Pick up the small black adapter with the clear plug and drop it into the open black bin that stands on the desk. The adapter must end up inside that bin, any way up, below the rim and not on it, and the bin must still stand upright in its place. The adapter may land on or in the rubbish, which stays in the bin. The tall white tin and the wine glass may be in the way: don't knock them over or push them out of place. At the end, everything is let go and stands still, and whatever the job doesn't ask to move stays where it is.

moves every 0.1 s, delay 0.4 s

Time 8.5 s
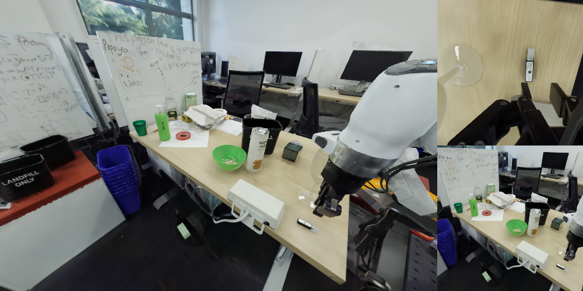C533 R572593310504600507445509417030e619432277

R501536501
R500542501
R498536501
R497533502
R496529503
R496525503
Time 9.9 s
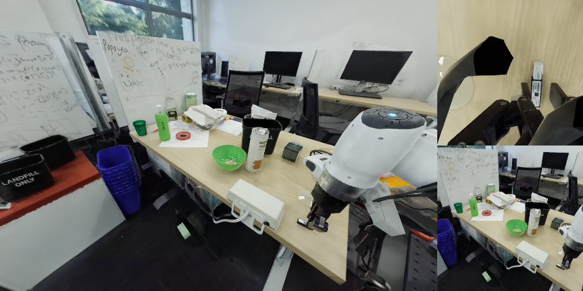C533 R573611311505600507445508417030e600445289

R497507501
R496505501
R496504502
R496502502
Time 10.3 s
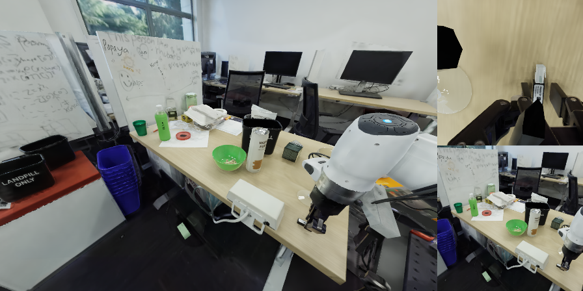C533 R574614311505600507445508417030e597448289

R497501502
R497500501500499500470
R497500500500499500470
R497499500500499500473
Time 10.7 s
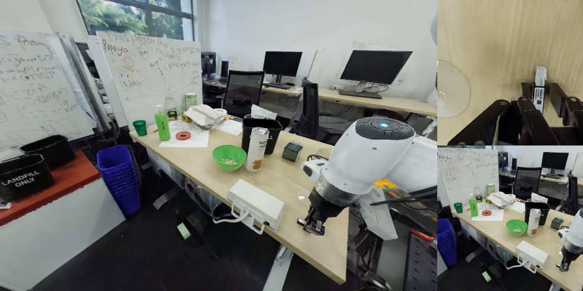C533 R573616311505600507445508417030e594449289

R497499500500499500484
R497499500500499500487
R498500501500500500487
R500500501500500500487
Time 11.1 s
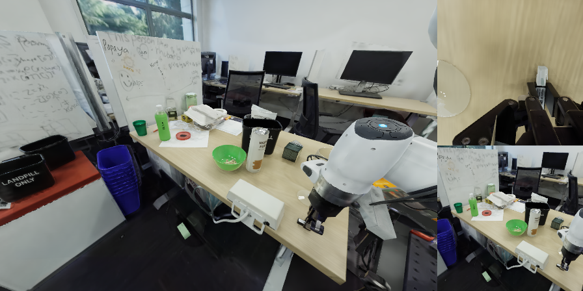C533 R573616312505600507445509417015e594449289

R501500502
hold
hold
hold
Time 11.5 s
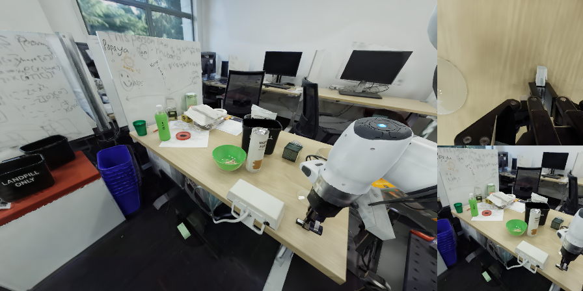C533 R572616311504600507446508417013e594449289

hold
hold
hold
hold
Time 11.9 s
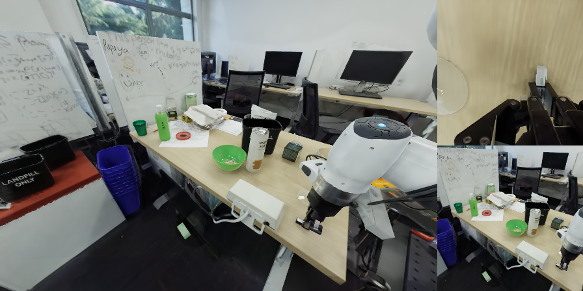C533 R572616312504600507445508417013e595449290

R500485499
R499470498
R498448497
R500429497
R504415497
R510409497
R515431496503500499490e555461416
R512434505503499499490e546472418
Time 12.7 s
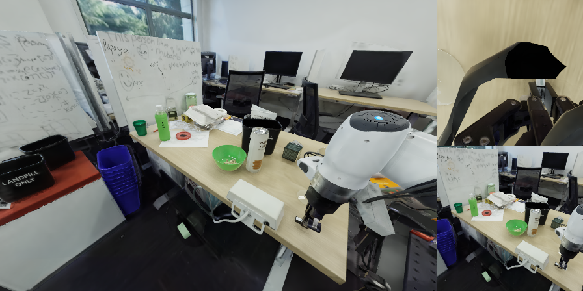C533 R569611311505600506446507416013e602445290

R506434515
R496438532
R487442545
R483453547
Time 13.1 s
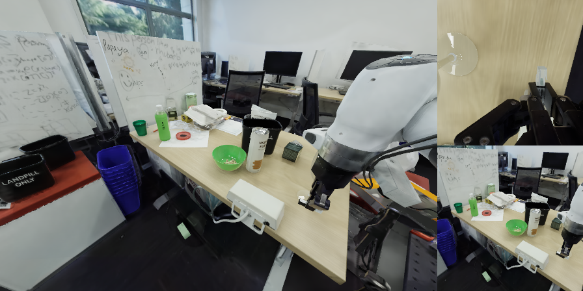C533 R567590312504600505445507417013e620432276

R483464546
R483473542497501501490
R487483529497501501490
R485486528496501501490
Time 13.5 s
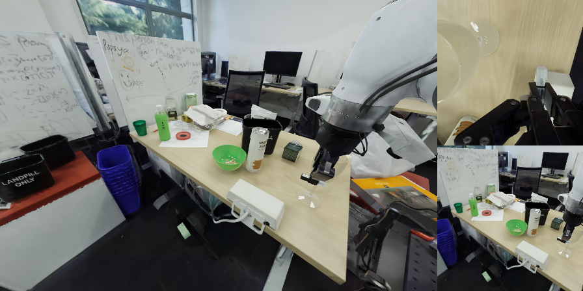C533 R565573321505600509446510416013e628428262

R484486530496501501490
R481483535496501501490
R484487529496501501490
R484487531496501501490
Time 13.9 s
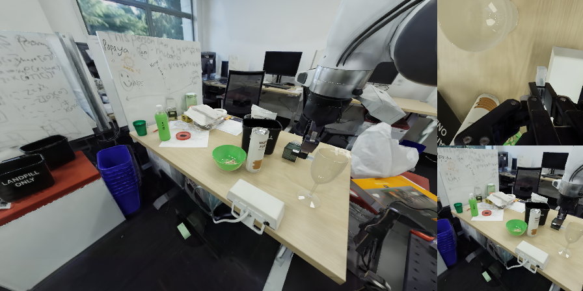C533 R561563334505599509446510416013e629428263

R484487534497500502490
R482484539497500502490
R485488531497500501490
R487489534497500501490
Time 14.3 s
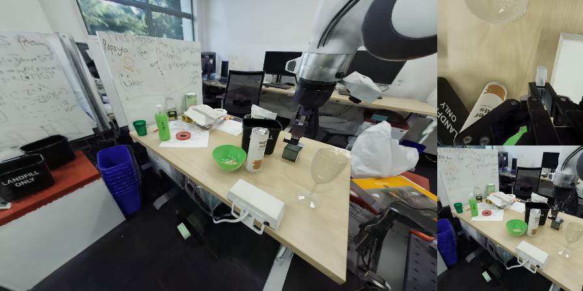C533 R558558343505600508446509417013e627429267

R487491537497500501490
R488490543497500501490
R490493535497500501490
R492495538497500501490
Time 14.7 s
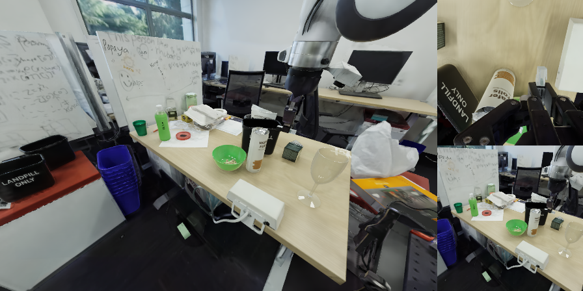C533 R554553352504600507446508416013e625430273

R493497541497500501490
R494496546
R495498538
R496500539
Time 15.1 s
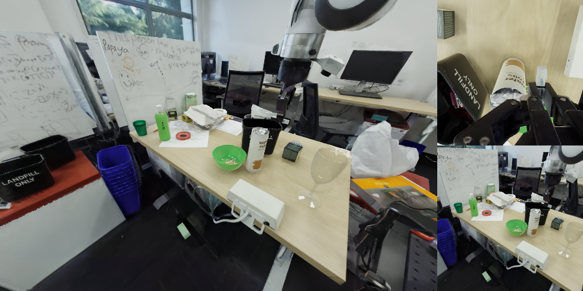C533 R552549363503600506445507417013e623432279

R498502541
R499502547498499500490
R499502539
R499503541
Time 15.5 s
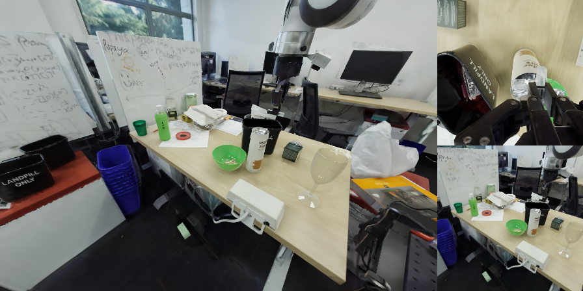C533 R552547374502600505445505417013e621435286

R499503543498499501490
R500503548
R499503539
R499506541
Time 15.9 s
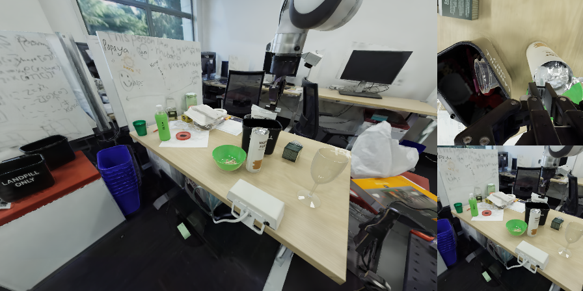C533 R554547386502600504445504417013e620438293

R498508542
R498509547498499500490
R497508538
R497518536
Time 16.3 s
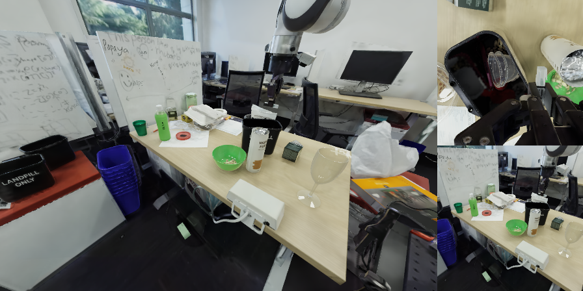C533 R555547397501600503445503417013e619443301

R496528533499499501490
R496536534
R496529526
R495534520
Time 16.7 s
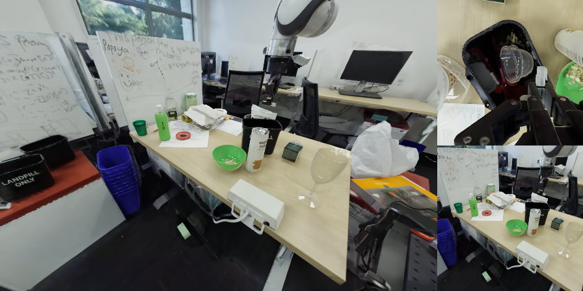C533 R557549408501600502445502417013e617449308

R493538514
R492544512501499500490
R492549511
R492551510
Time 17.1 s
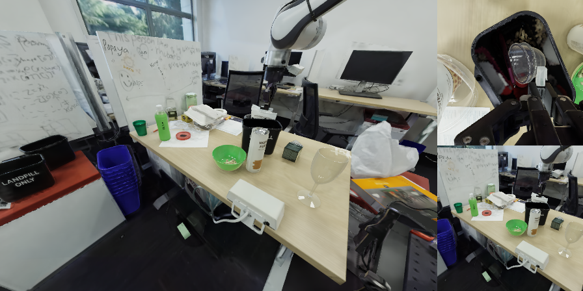C533 R558558415500600500445500417013e616457315

R492538510
R492531509503499501490
R492525509503499501490
R493516509503499501490
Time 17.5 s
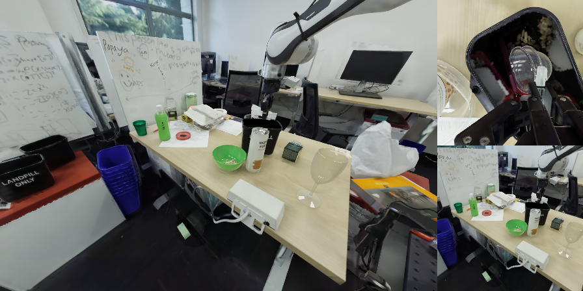C533 R558570416501600497445498417013e614462319

R493510508503499500490
R493505508504499500523
R493502508504499500523
R493502507504499500523
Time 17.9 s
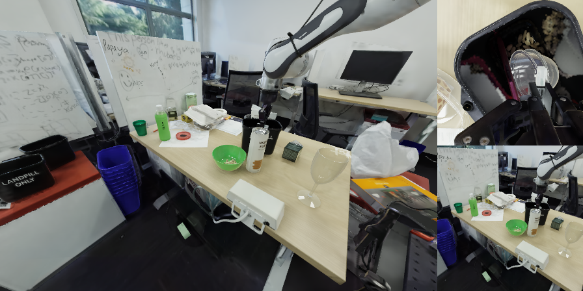C533 R558580416500600497445497417013e613467322

R493502506503499500513
R494503505
R496503503
R498502503
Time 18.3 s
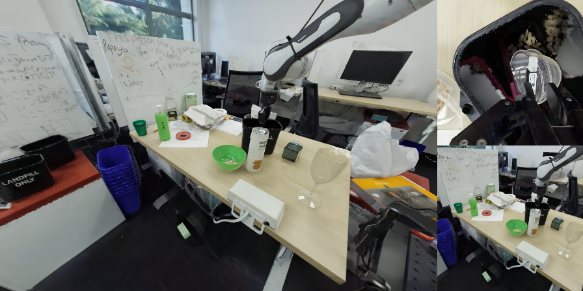C533 R558581417500600497445498417027e613468323

hold
hold
hold
hold
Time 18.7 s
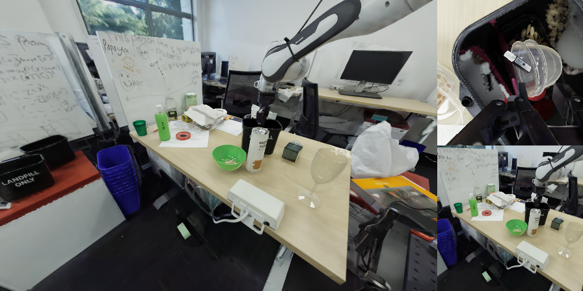C533 R556581418500600500446500416036e612469323

hold
R500489498
R500478498
R500462498
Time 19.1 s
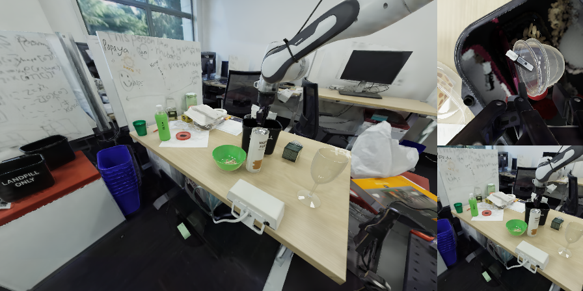C533 R556581419501600500445500416036e611469323

R501448495
R502440491498500500540
R503437488497500500540
R502445486497500500540
R502454485496500500540
R502471486496500501530
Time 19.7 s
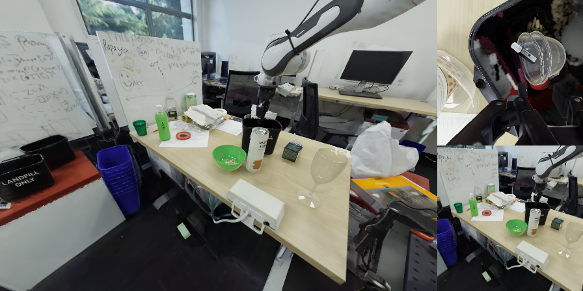C533 R556573422500600503445502416038e612467322

R502484486496500501521
R502493487496500501512
R502497487495500501500
R502497487495500501500
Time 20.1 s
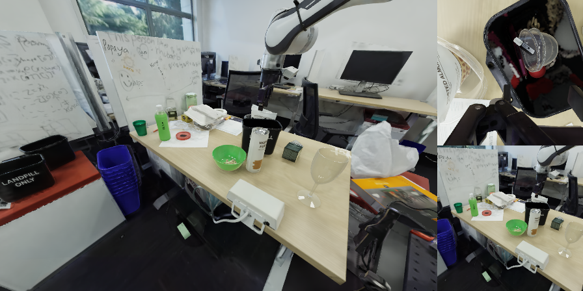C533 R556558422501600504446503416073e613461318

R502496487496501501500
R502496490497501501500
R502495492
R502496494
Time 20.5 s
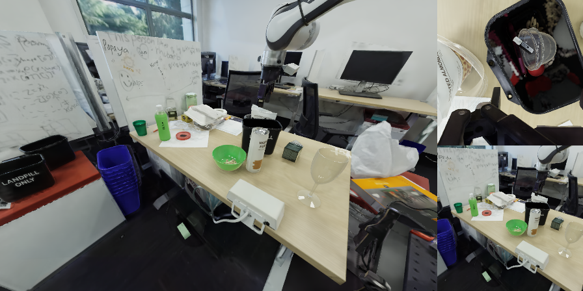C533 R556556421500600503446503416089e613460317

R502498496
R501500497
R501501498
hold
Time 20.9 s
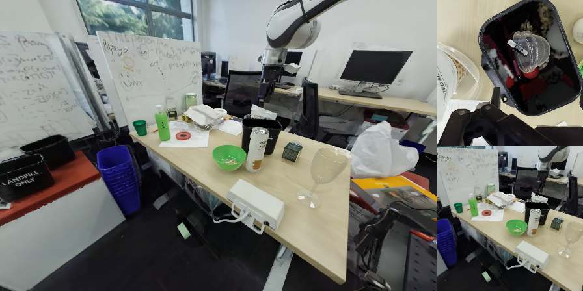C533 R556555419500600500445500416089e614460317

hold
R499500502
R499500502
R499500502
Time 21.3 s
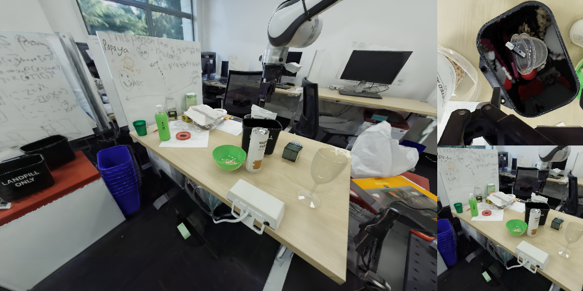C533 R556555418500600500445499416089e614459317

R499500502
R499500502
R499500502
R499500502
R499500502
R499500502
R499500502
R499501502
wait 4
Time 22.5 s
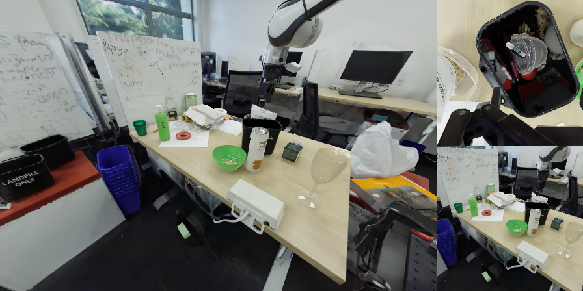C533 R556555418500600500445500416089e614459317

hold
hold
hold
hold
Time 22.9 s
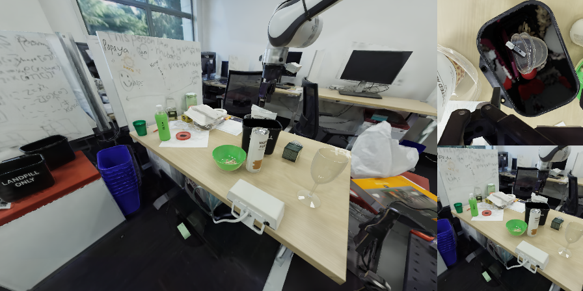C533 R556555418499600500445500416089e614459317

hold
hold
hold
hold
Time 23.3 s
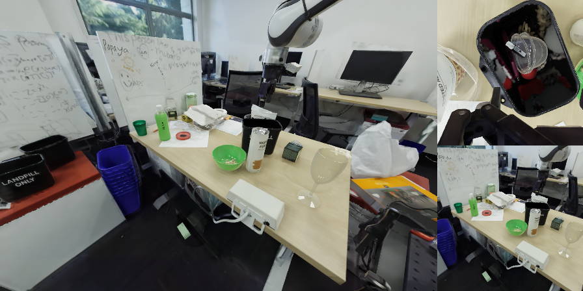C533 R556555418499600500445500416089e614459317

hold
hold
hold
hold
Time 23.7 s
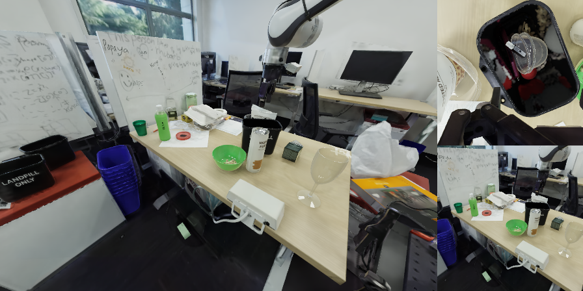C533 R556555418499600500445500416089e614459317

done
